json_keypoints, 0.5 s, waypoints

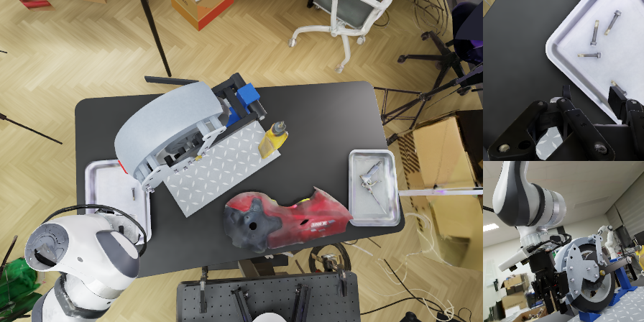R 422 392 153, -2 -3 -100, 74 68 -3, 49. Camera 461 135 904, 15 -15 -98, -13 -98 13
{"arm": {"points": [424.2, 395.1, 272.5, 396.7, 368.7, 153.6, 447.4, 415.3, 151.5]}}

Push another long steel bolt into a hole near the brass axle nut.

{"arm": {"points": [407.5, 501.1, 201.8, 374.6, 489.9, 81.9, 440.1, 511.1, 81.7]}}
